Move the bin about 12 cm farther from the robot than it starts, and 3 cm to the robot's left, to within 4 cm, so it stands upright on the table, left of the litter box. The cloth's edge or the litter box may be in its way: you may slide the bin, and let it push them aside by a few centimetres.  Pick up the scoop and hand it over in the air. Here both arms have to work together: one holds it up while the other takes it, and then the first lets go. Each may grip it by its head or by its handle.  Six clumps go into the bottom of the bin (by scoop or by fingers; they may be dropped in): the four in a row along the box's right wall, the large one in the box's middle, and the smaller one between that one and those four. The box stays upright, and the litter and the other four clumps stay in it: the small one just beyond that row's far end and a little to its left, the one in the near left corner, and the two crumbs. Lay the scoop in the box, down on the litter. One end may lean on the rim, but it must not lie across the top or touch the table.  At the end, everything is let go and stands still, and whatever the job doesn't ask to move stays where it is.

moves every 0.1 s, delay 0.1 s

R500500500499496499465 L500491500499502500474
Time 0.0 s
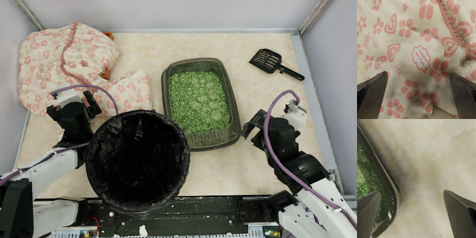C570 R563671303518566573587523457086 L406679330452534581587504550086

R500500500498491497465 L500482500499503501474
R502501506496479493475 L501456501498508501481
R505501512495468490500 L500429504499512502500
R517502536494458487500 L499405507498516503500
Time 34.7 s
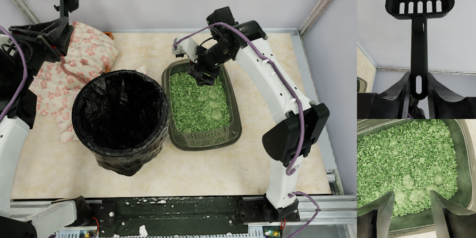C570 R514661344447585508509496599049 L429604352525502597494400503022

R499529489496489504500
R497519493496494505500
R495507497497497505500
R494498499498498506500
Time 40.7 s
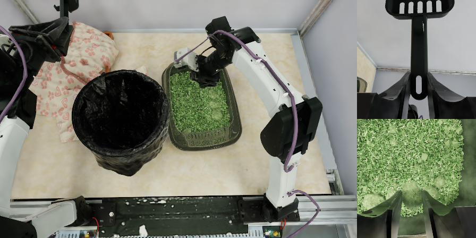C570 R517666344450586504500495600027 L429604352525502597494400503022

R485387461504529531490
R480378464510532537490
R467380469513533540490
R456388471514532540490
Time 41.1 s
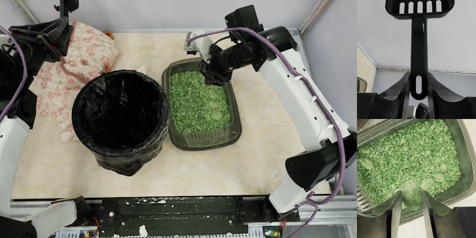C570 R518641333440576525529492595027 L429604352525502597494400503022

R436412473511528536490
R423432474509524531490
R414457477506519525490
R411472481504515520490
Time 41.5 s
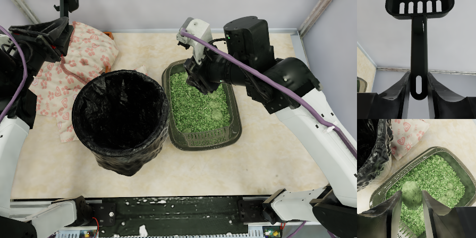C570 R500620321432556547552492585027 L429604352525502597494400503022

R413481485504513517490
R412487488504512515490
R413483488504511515490
R415472486506510517490
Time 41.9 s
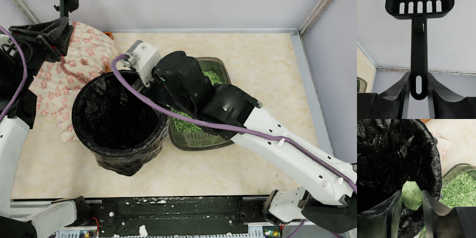C570 R474626311434553553559493581027 L429604352525502597494400503022

R426464488506509518490
R437464490505508518490
R455466495504506516490
R467468498503505515490
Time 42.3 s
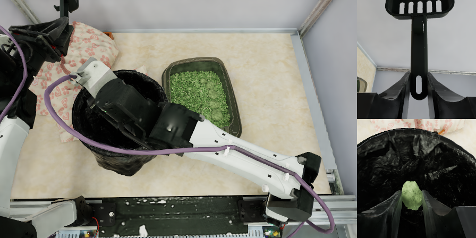C570 R452627305435548559564492577027 L429604352525502597494400503022

R480468500502503513520
R485467500502501513520
R488467498501500513519
R489469497501499512500
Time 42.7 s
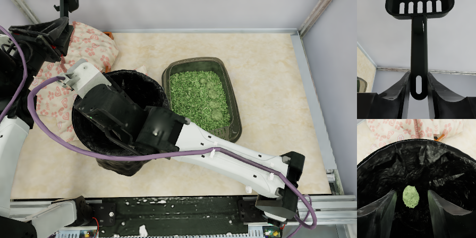C570 R448627306437546563567492573044 L429604352525502597494400503022

R488469497501498512500
R488469496501498512500
R489472496501498511500
R491481496500497508500
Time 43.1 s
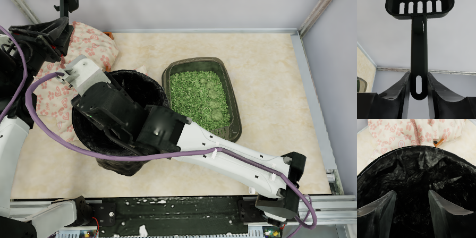C570 R446621306435541564569496573045 L429604352525502597494400503022

R495492496500497504500
R498497497
hold
hold
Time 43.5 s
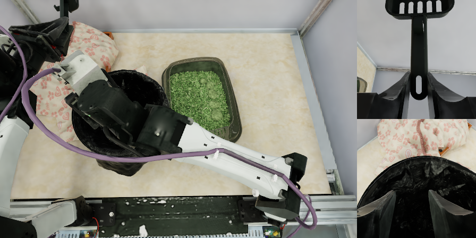C570 R445619305432538562567499574045 L429604352525502597494400503022

R502501500
R502501500
R502501500
R502501500
R502501500
R502501500
R502501500
R502501500
R511500503500502499506
R519500506499503499506
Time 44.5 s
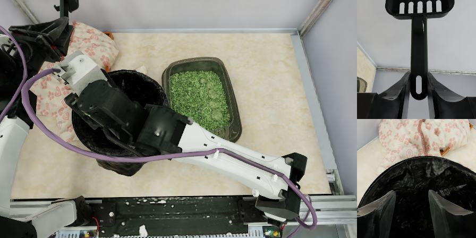C570 R445619305431539562567499574046 L429604352525502597494400503022

R542497514499506499500
R562491523500508500500
R582486531500511501500
R589480536500512503500
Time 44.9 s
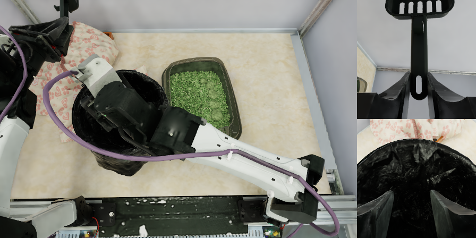C570 R456622306436543563569498572051 L429604352525502597494400503022

R589481535500512503500
R586488532500510501500
R584500530498511498500
R583509529497513496500
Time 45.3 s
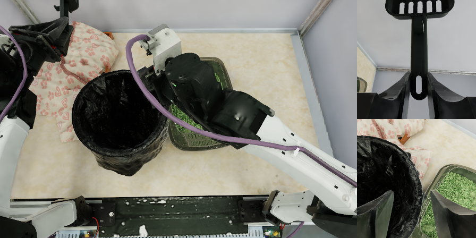C570 R485615318444540573580501560051 L429604352525502597494400503022

R579528528494523495500
R576544527492531494500
R563562524490542493500
R553570523489551493500
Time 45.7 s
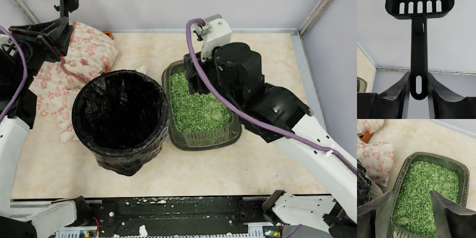C570 R509620328464544582591500541051 L429604352525502597494400503022

R546573523490558494500
R544578522490561493500
R544583517490561492500
R545576514493560492500
